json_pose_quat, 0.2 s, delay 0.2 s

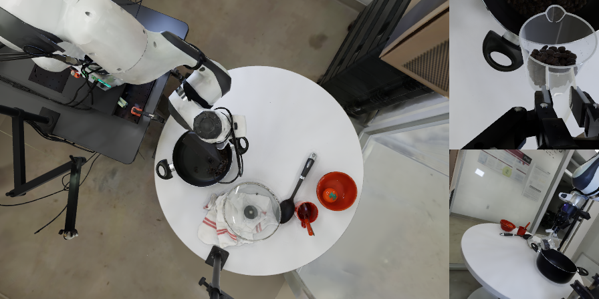R 469 -73 264, 7 12 -99, -94 34 -3, 24. Camera 517 -188 1333, -2 5 -100, 93 37 0
{"arm": {"position": [0.469, -0.073, 0.264], "rotation": [0.064, -0.573, 0.817, 0.027], "gripper": 0.024}}

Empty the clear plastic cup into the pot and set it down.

{"arm": {"position": [0.448, -0.124, 0.255], "rotation": [0.230, -0.550, 0.789, 0.147], "gripper": 0.000}}
